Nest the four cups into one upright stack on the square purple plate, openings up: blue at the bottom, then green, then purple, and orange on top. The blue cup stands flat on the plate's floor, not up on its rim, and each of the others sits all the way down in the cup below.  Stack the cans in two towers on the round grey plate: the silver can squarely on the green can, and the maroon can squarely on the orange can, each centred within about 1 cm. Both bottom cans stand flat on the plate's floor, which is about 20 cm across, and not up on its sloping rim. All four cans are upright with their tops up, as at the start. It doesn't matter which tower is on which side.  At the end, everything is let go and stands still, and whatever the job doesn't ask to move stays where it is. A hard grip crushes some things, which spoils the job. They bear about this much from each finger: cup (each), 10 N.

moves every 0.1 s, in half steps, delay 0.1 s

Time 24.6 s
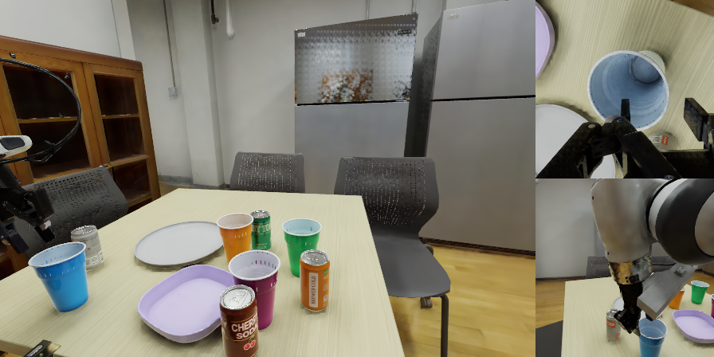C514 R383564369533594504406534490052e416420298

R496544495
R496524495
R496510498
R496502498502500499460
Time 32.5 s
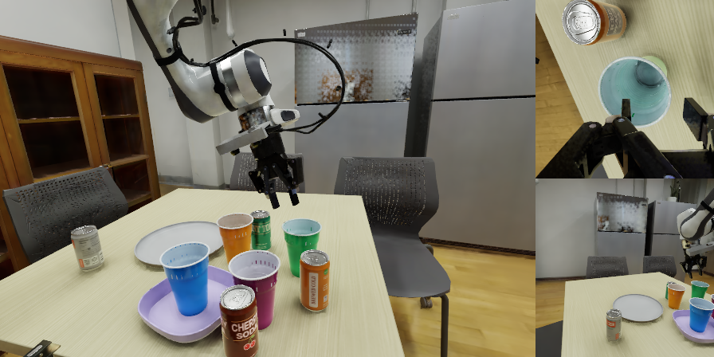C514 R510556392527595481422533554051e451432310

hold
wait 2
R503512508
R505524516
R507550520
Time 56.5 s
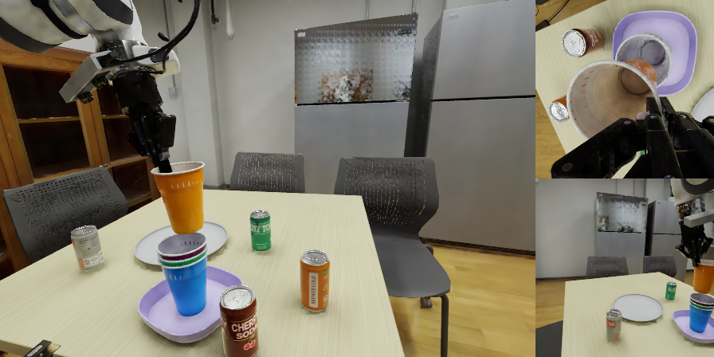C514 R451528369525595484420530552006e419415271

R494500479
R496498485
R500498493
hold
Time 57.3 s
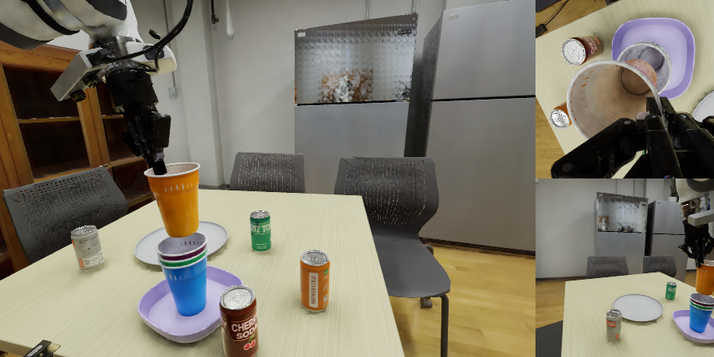C514 R450527366524596485420528553006e417415267

hold
hold
hold
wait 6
R501498504
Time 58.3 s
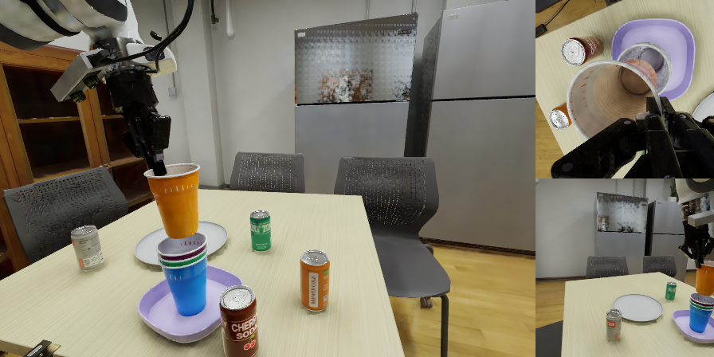C514 R450528366524596484420528553006e417415268

R501498504
hold
hold
hold
hold
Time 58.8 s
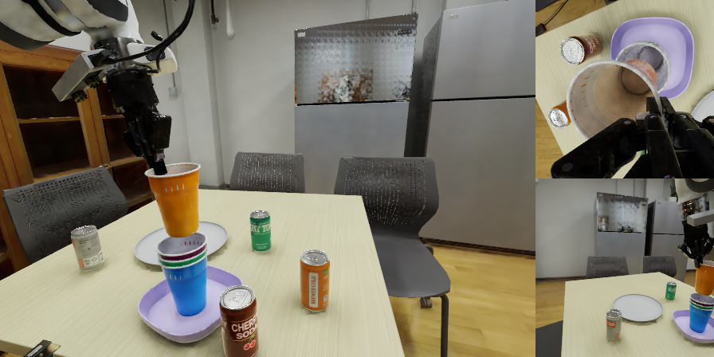C514 R450528367523596485420528553006e418415268

hold
R501512502
R502524503
R503554508
R505580509
R506606505
R507620500
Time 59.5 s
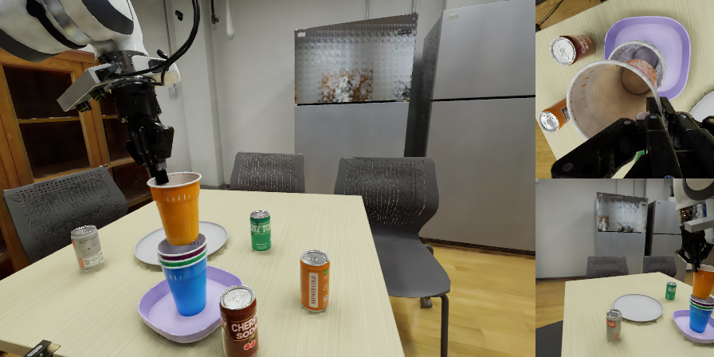C514 R450534368522596485419526553006e419415273

R506618495
R504608492
R504584492
R504562492
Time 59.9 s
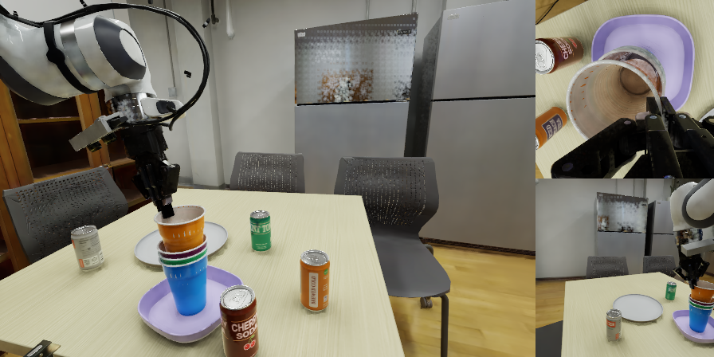C514 R450551368521596484419527553006e424416283

R504536495501500494540
R504518495501500494540
R503494490502500493540
R503476488502498493533
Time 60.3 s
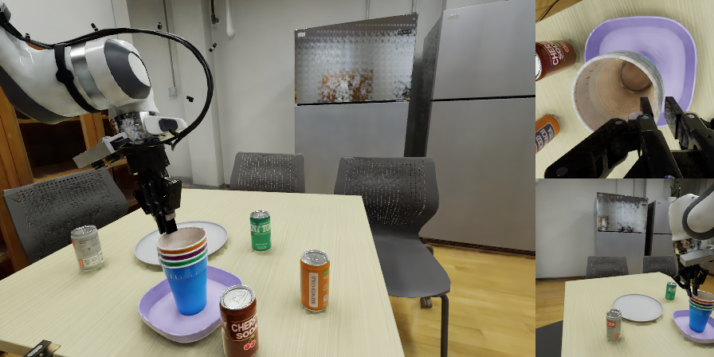C514 R450557368521596483420527553022e426417288

R514448502504498495524
R527422515505498496516
R553424543505500504507
R576438566506500508500
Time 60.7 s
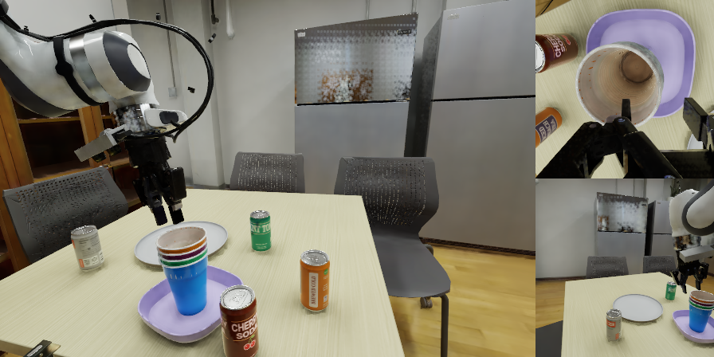C514 R451552370522597485420526553051e426417286

R599470590507500512536
R612500606507500515536
R617548619506500518533
R617588632506498521524
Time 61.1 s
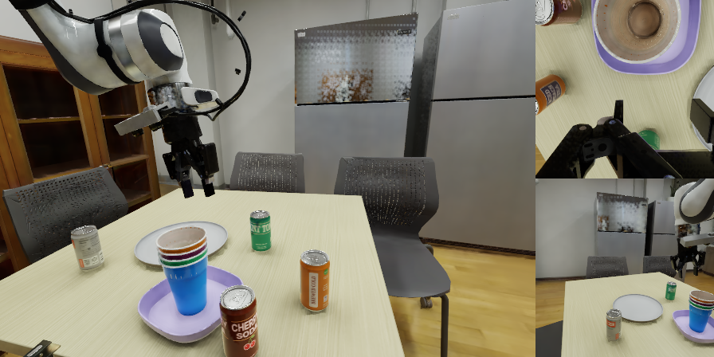C514 R468545385516598492419518555071e432420292

R616608641507498520516
R615612644509498521507
R605584636509498518500
R597554627508498517500
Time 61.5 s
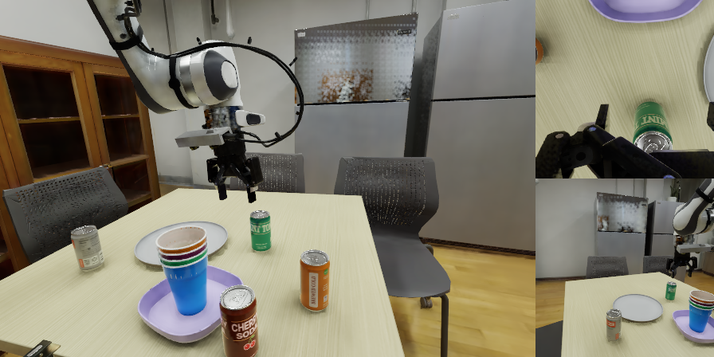C514 R483558400507600495418508556087e445428307

R572524601507498512500
R547506575505496509500
R520498545501496504500
R502494526
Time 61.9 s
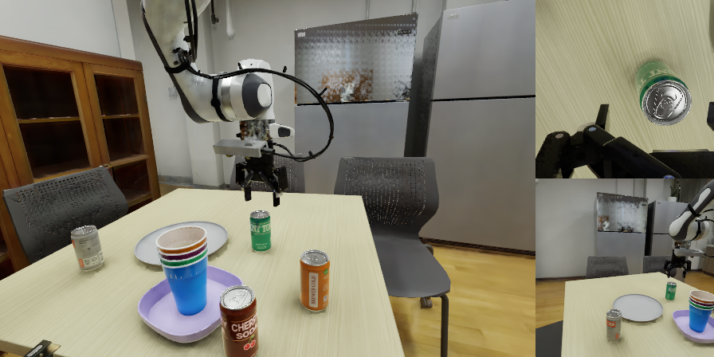C514 R496563414501600500417501556087e454439317

R491494512
R488494504
R490494500
R490494500
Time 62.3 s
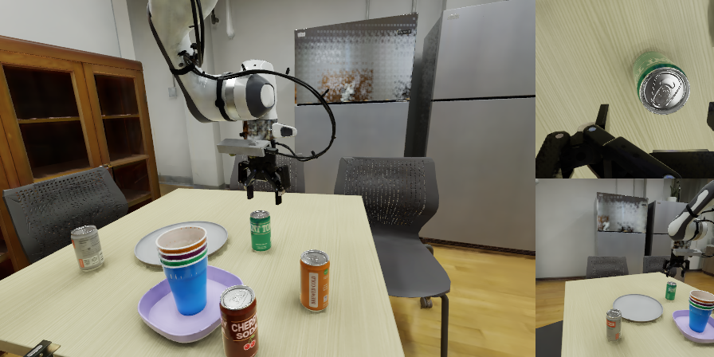C514 R496563416501600501417500556087e455441319

R493496500
R494496499
R496498501
hold
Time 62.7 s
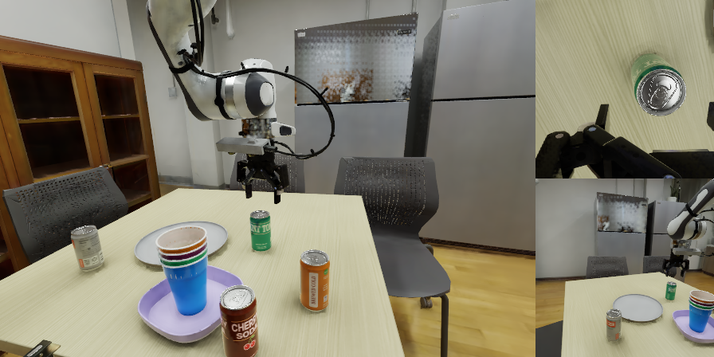C514 R495563416500600500417500555087e455441319

hold
hold
hold
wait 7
R496514505
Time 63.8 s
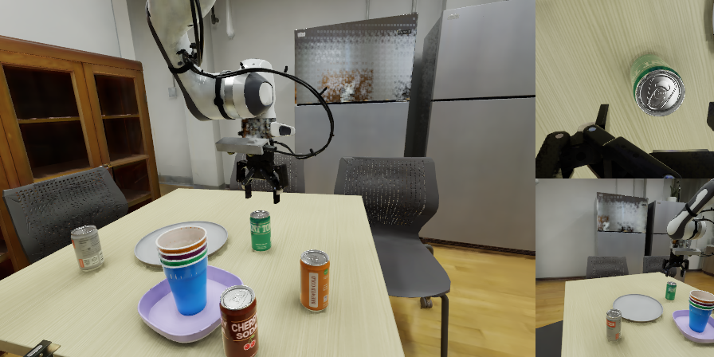C514 R495563416500600499416501555087e455441319

R492530509
R491558512
R492580516
R499590518
R505592516
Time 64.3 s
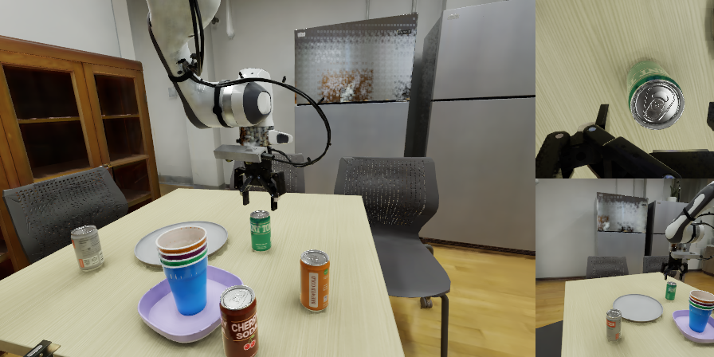C514 R493571416499600498416500554087e455444322

R506572511
R504552505
R504528505
R505512506
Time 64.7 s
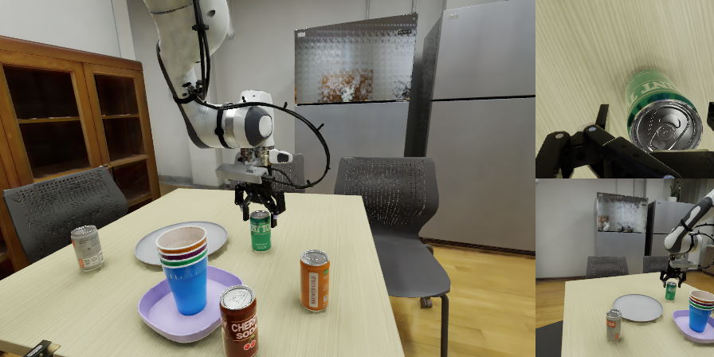C514 R492580416498600498416500554087e457448325

R505504506
R505502506
R504502502503502498460
R502502499500502497460
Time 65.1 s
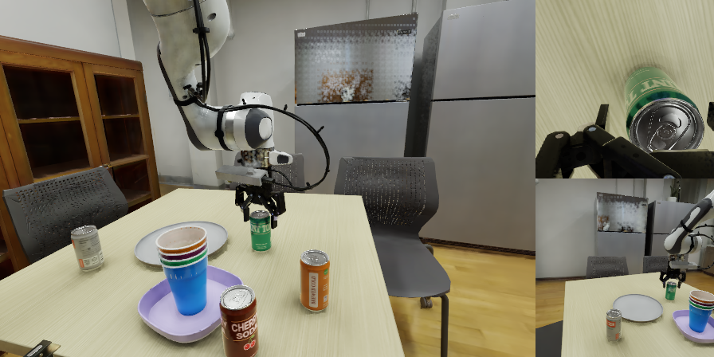C514 R493580417499600499416500555085e457449325

R501504494500500500460
R499504496500500500460
R499502496500500500460
R499502496500500500460
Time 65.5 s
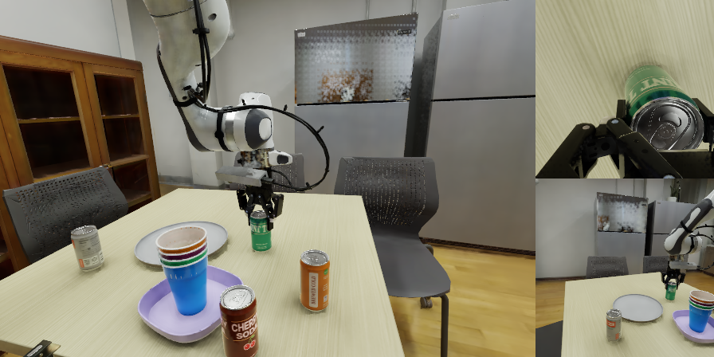C514 R493580417500600500417500555059e457449325

R492488493500498500460
R488476491500498500460
R462444496500492500490
R436412502500488500490
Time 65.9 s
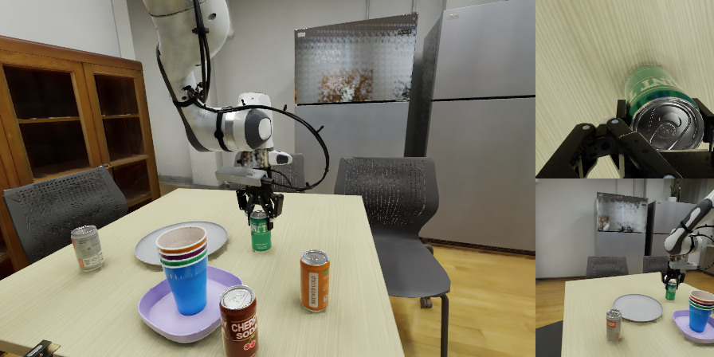C514 R493580417500600500416500555059e457448325

R393404509500480500490
R363404512498472501490
R338428509496468501490
R328450506494466499490
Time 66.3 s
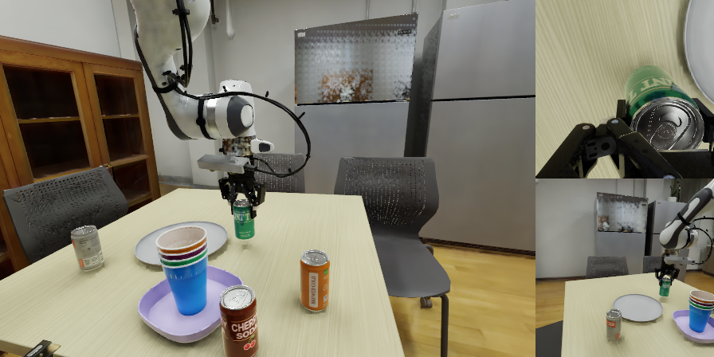C514 R475571422499600502411499545059e451443323

R328468503494464499490
R331476503496464498490
R338480506496466498490
R342480511499466498490
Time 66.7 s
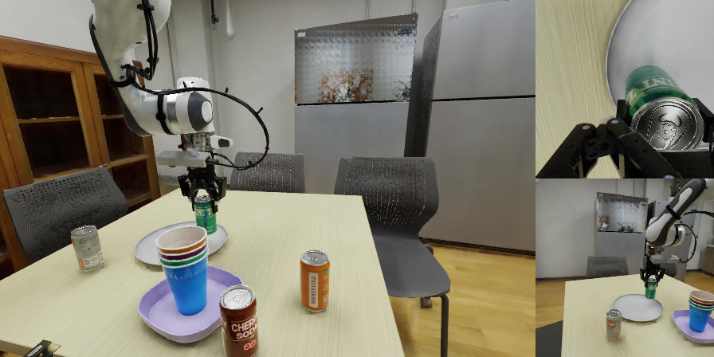C514 R451570424499600500404499530059e443440324

R356488512499470498490
R370496514499472498490
R406504512499480498490
R436512509499486498490
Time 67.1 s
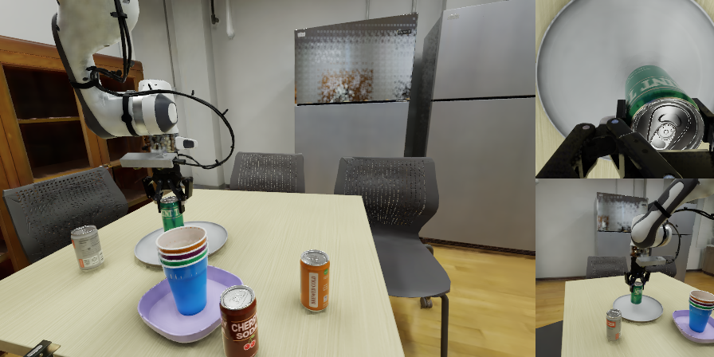C514 R427570426500600500401500514059e437440326

R470520510500492500490
R493526513
R503522513
R504518515
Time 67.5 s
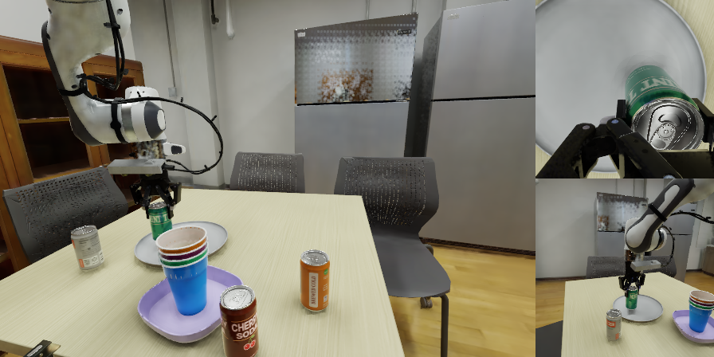C514 R421574425500600499400500509059e434442328

R504506515
R505496516
R503490518
R503488518
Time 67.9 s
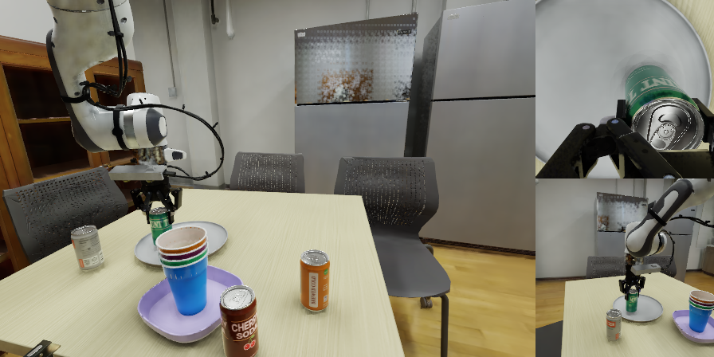C514 R421578425499600499400499509059e435443330

R503488518
R505488516
R504490515
R503494508
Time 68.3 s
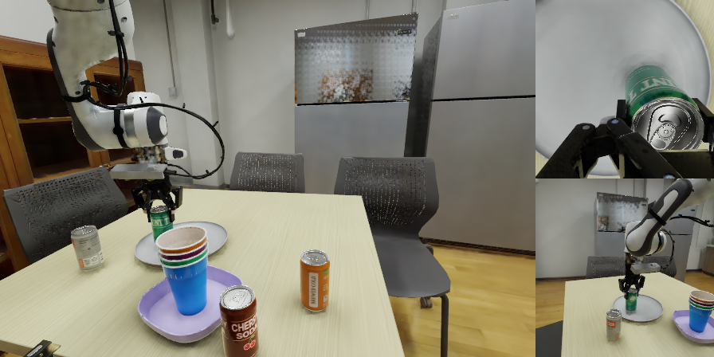C514 R421576427500600501400499509059e435444330

hold
hold
R499502496
R499500496
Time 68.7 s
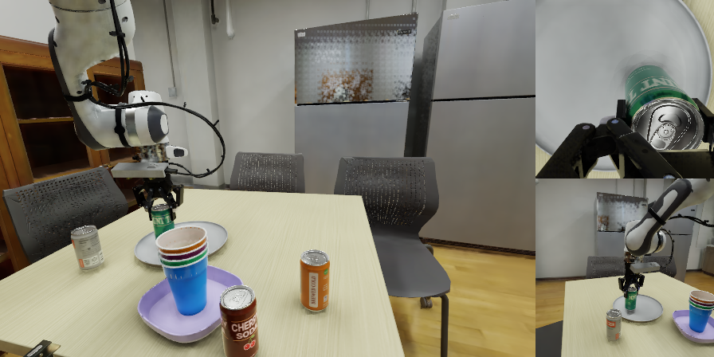C514 R422576427500600501400499509059e435444330

hold
hold
hold
hold
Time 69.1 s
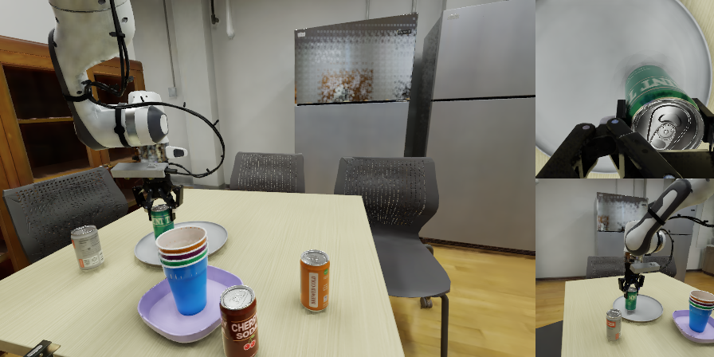C514 R422576427500600500400500509059e435444330

hold
R500506503
R499516508
R500520510
R499524511
R499520508500500500528
R499514508500500500528
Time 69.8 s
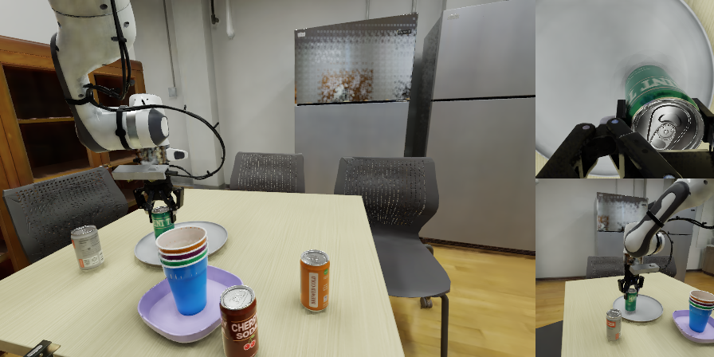C514 R422579427500600499400500509059e435445331

R500494503500500500528
R499478496500500500521
R506440488500500500512
R511402481
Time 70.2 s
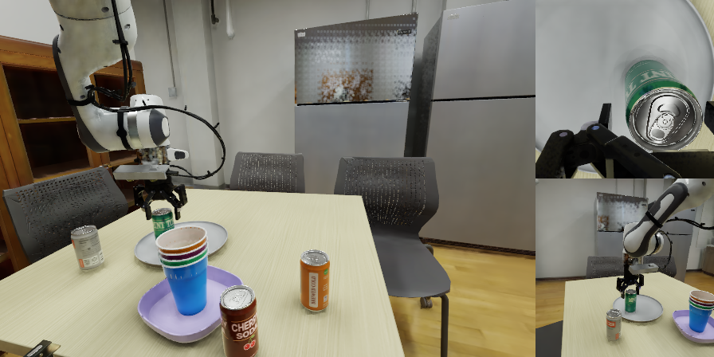C514 R422577429500600500400500509087e434444330

R539384462500506500500
R562380443500510503500
R597428410498516504500
R622480386499520506500
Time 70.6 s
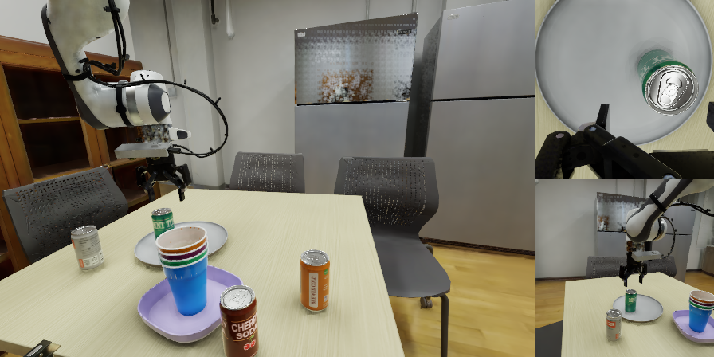C514 R428562428502600500401502512086e435438325

R635512371499524506500
R639524368499524506500
R637518370502524506500
R632506373504524505500
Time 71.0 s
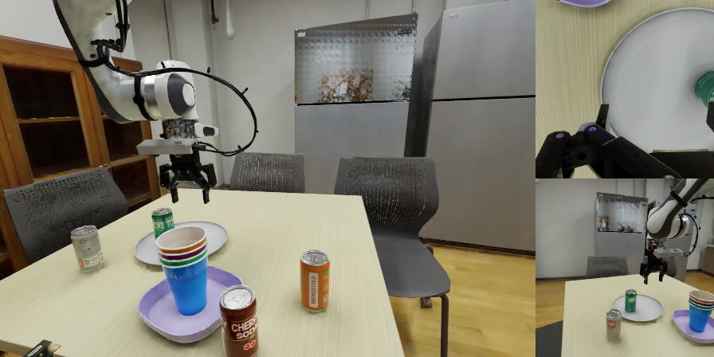C514 R450562413502600497403502523086e440432315

R629498376505524504500
R629494376507526502500
R629494379507526502500
R629494379506526501500
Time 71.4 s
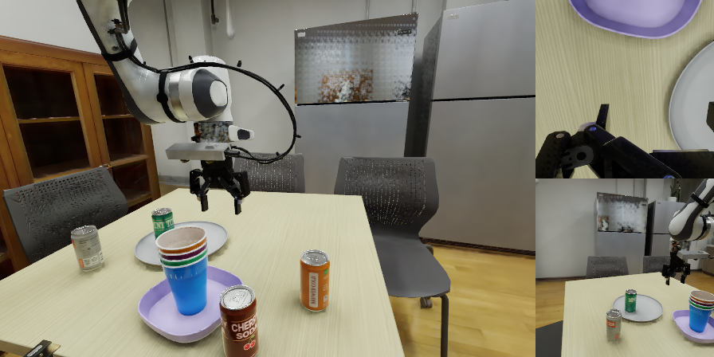C514 R473563397501600497406502535086e444428308

R628496381506524501500
R628498384506524501500
R628500387507524502500
R629500389507526502500
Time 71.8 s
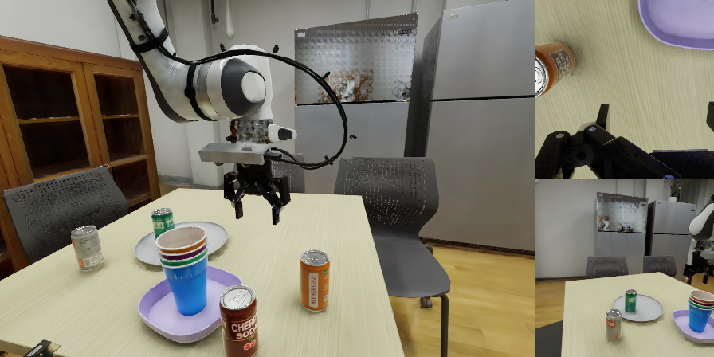C514 R495562380501600497412502547086e447426301

R619502399507524502500
R608502407507522500500
R578502435507516500500
R553502457507512500500
